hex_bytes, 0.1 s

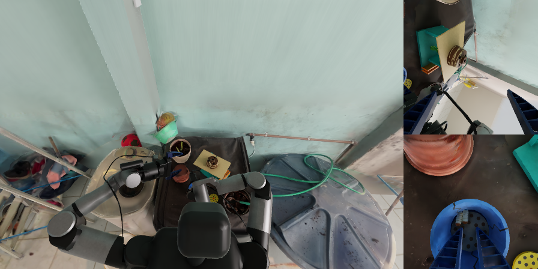R -30 1018 413, -14 90 42, 94 0 33, 19. L -109 785 483, 78 36 52, 10 -88 46, 101. Camera 1063, 1 75 66, 100 -1 0

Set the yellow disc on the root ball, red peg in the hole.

7FF80F6D5800800800CD1800800800800800800006
